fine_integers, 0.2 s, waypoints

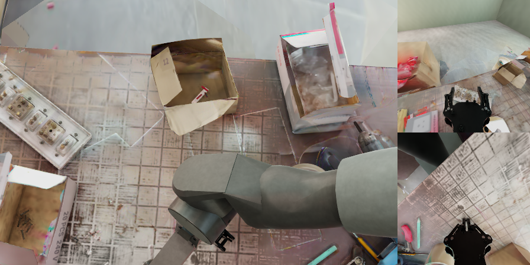R 290 -21 8, 0 0 -100, 59 81 0, 4. L 471 333 212, 80 -23 -56, -26 -96 2, 70. Camera 149 -22 949, 31 3 -95, 9 -100 0
29041,-2116,801,9742,29855,-46,437,47131,33261,21246,26286,-3364,13955,7020

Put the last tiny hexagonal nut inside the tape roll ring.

29018,-2191,2214,9758,29847,-74,0,47131,33261,21246,26286,-3364,13955,7020
